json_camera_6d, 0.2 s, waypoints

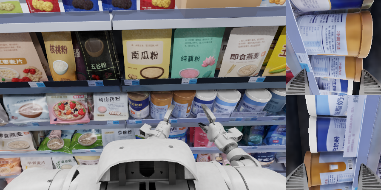R 324 111 904, -21 -50 84, 6 85 52, 119. L 154 114 905, 44 -45 77, 5 -85 -53, 119. Camera 795, -2 -76 -65
{"right": {"position": [0.324, 0.111, 0.904], "rotation": [0.975, -0.161, 0.150, 0.061, 0.852, 0.519], "gripper": 0.119}, "left": {"position": [0.154, 0.114, 0.905], "rotation": [-0.895, -0.277, 0.351, 0.055, -0.847, -0.529], "gripper": 0.119}}

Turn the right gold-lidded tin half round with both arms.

{"right": {"position": [0.325, 0.096, 0.922], "rotation": [0.976, -0.162, 0.149, 0.062, 0.852, 0.520], "gripper": 0.023}, "left": {"position": [0.165, 0.099, 0.925], "rotation": [-0.970, -0.139, 0.198, 0.017, -0.854, -0.520], "gripper": 0.022}}
